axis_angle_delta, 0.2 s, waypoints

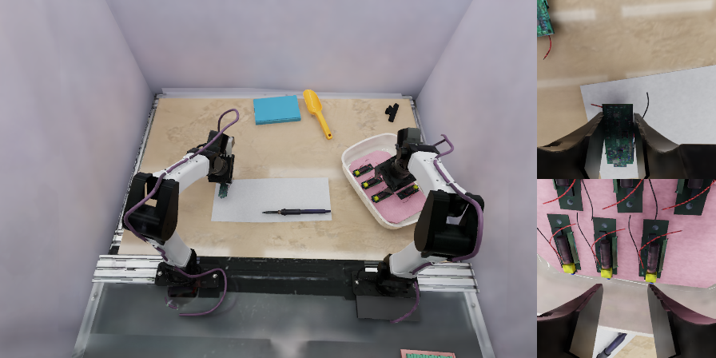R 320 -323 87, 26 -13 -96, -85 -50 -16, 47. L 329 223 47, 39 -6 -92, -7 -100 4, 28. Camera -163 24 977, 47 4 -88, 5 -100 -2

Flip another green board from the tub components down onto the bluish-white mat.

right position: -1.0 -0.5 -1.1; rotation: -0.60 0.80 0.01 2.3; gripper: 4.8
left position: -0.8 0.7 -1.4; rotation: 0.72 0.68 -0.11 3.1; gripper: 1.0
